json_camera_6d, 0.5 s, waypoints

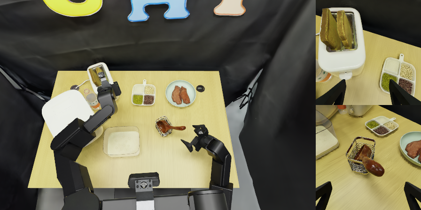R 163 153 995, -66 -31 68, 65 -69 32, 99. L -254 -98 1017, -11 -38 92, 95 -30 -1, 58. Camera 1149, 0 -42 -91
{"right": {"position": [0.163, 0.153, 0.995], "rotation": [-0.372, -0.656, -0.656, 0.653, -0.688, 0.317], "gripper": 0.099}, "left": {"position": [-0.254, -0.098, 1.017], "rotation": [-0.277, -0.876, -0.396, 0.955, -0.297, -0.010], "gripper": 0.058}}

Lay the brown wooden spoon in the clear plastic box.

{"right": {"position": [0.163, 0.153, 0.995], "rotation": [-0.373, -0.656, -0.656, 0.654, -0.688, 0.316], "gripper": 0.099}, "left": {"position": [-0.310, -0.120, 1.010], "rotation": [-0.301, -0.857, -0.419, 0.917, -0.381, 0.121], "gripper": 0.059}}
